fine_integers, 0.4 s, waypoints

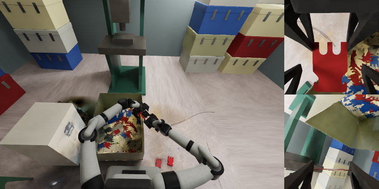R 470 -93 538, 74 40 -54, -62 72 -33, 53. L 491 -62 560, 2 -42 -91, -62 71 -34, 89. Camera -45 -35 1349, 69 -1 -72, 2 -100 3
47027,-9341,53781,-9182,19332,544,5317,49091,-6177,55953,9663,-27909,6213,8879

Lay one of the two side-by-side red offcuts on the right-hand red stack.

49324,-15927,41879,-6021,20614,1823,4377,49118,-5485,57249,9690,-27909,6190,9000
